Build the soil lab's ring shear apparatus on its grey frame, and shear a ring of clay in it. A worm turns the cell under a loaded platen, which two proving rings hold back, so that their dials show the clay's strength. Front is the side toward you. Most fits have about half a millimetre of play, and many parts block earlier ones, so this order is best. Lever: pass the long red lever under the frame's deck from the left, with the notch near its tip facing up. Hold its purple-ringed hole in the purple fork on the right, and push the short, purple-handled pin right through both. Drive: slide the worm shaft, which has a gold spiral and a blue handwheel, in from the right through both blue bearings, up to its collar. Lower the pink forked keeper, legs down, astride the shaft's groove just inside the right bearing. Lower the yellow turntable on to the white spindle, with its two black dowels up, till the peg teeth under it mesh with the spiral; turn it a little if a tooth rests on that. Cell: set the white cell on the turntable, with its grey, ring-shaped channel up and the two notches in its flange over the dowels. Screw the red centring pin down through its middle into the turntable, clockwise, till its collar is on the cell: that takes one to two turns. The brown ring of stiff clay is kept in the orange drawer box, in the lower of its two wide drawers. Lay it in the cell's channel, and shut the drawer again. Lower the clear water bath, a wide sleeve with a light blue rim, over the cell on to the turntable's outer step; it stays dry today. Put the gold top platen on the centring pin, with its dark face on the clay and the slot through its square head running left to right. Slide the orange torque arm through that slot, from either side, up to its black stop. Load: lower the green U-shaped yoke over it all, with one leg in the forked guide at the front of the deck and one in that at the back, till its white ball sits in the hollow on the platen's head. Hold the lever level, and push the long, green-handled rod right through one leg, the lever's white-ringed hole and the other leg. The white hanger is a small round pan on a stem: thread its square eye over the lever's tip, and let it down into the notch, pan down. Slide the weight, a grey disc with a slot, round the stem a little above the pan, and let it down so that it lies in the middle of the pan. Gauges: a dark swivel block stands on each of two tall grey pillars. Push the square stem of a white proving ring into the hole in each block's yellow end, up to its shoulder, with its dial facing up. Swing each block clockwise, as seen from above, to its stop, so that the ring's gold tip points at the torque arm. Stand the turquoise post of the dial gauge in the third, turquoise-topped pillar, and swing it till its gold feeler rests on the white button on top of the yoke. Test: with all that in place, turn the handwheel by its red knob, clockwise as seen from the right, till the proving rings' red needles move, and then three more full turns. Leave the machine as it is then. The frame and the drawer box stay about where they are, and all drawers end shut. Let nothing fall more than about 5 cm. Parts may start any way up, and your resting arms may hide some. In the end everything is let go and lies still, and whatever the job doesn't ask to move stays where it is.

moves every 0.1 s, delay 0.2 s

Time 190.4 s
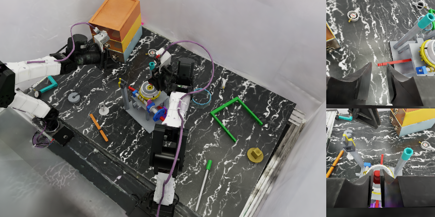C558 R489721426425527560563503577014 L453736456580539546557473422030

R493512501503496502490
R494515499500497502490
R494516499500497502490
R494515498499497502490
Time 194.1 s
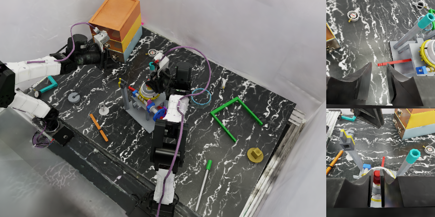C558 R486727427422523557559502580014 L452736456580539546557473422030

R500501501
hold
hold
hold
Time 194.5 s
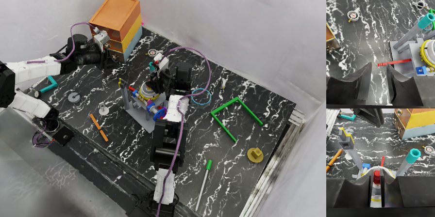C558 R486727427422524557559500581014 L452736456580539546557473422030

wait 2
R501503501
R501505501
R501507501500501501490
R501509501
R501508501
R501506502
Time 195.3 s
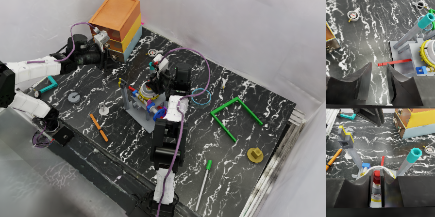C558 R486729427421524557559500581014 L452736456580539546557473422030

R501505501
R501505501
R501505501
R501505501
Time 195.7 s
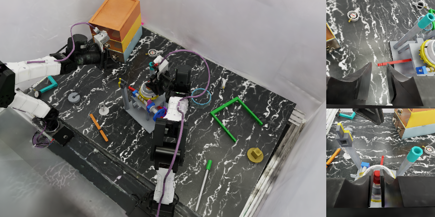C558 R486730427422523558559499581014 L452736456580539546557473422030

R501505501
R501504501
R501505501
R501504501
R501504500
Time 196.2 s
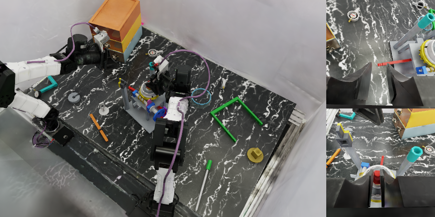C558 R486730427422522558559499581014 L452736456580539546557473422030

R501504500
R501504500
R501504500
R501504500
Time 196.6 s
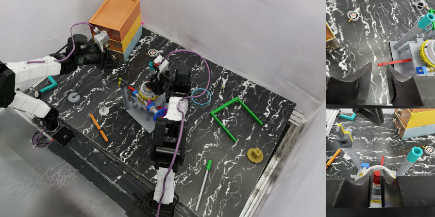C558 R486730427421522558559500581014 L452736456580539546557473422030

R502504501499509501490
R503504501499516501490
R503502501499525501490
R504499503498532501490
R505499503496535502490
R506499504496536503490
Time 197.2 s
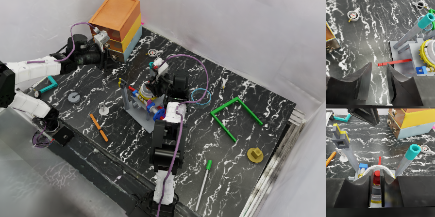C558 R486731427428520567568497574014 L452736456580539546557473422030

R507499503496536504490
R507499502496537504490
R507499502497537504490
R507499501497537504490
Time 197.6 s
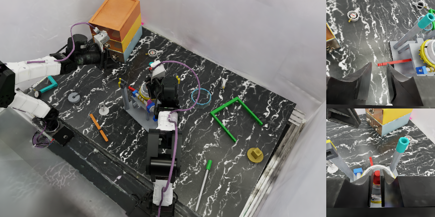C558 R487731428452520586587497549014 L452736456580539546557473422030

R507499500498536504490
R508499499498535504490
R509500499499535504490
R508500498499535505490
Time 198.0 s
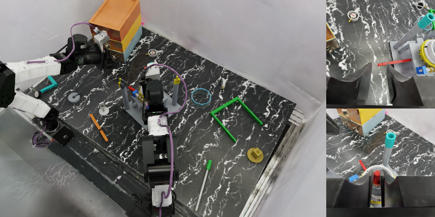C558 R488731429483521596598497517014 L452736456580539546557473422030

R509500498499535505490
R508500497498535505490
R508500497498535504490
R507500496498535504490
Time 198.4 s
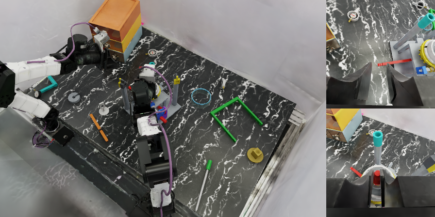C558 R489731429515519597599498485014 L452736456580539546557473422030

R507500496498535504490
R507500495498535504490
R506501495499533505490
R506501494500531505490
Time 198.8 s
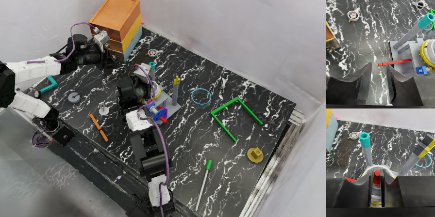C558 R491731428546520587588498453014 L452736456580539546557473422030

R505501494500525505490
R504500495500519504490
R503500495501511504490
R502500496501506504490
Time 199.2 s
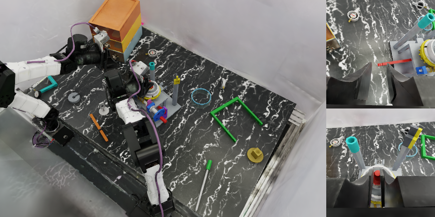C558 R492731428569520569571498430014 L452736456580539546557473422030

R500501497500502504528
R499501498499500503528
R499500499498499502525
R499492500
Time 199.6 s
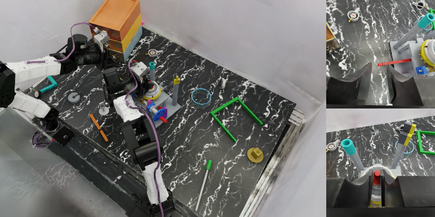C558 R492732427574521564566500425026 L452736456580539546557473422030

R499486501503500502500
R500485501503500502500
R500485501503500501500
R500485501503500501500
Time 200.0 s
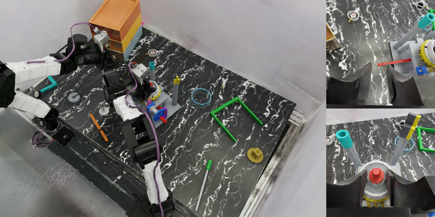C558 R492735427573523564566498425040 L452736456580539546557473422030

R500486501504500501500
R500487501503500501500
R500490500
R500494501
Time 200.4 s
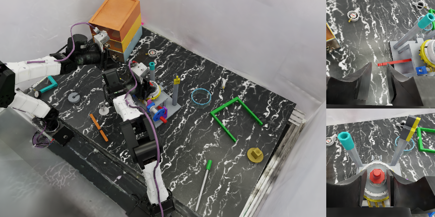C558 R492733427573523564566499425040 L452736456580539546557473422030

hold
R501502500
R500502500
R500502500
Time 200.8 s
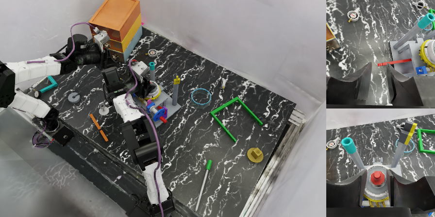C558 R492731427573523565566501425040 L452736456580539546557473422030

R500502500
R500502500
R500502500
R500502500
R500502500
R500502500
R500502501498493501507
R500501502497486501507
R498501502497476501519
R498498503498468501514
R497495507500458501510
R492493511502450500500
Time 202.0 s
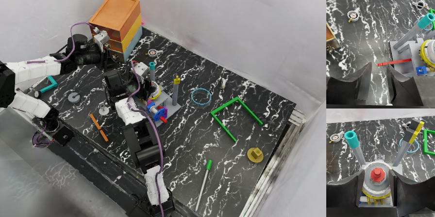C558 R491732426564526573575499434055 L452736456580539546557473422030

R487493512503444500500
R481492512503440499500
R476494509504437499500
R473495505504435498500
